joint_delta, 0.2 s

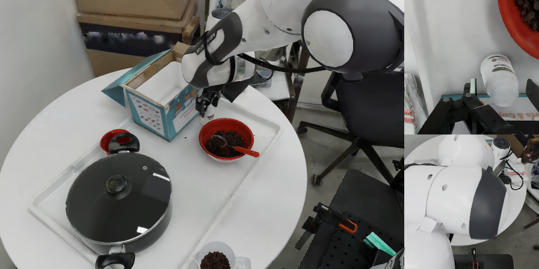R joints -6 39 -15 -105 20 150 -33, 630 -225 57, 12 0 -99, 1 100 0, 63. Camera 221 381 749, 39 -54 -74, -81 -58 0

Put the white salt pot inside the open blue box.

R500504501504501501499499
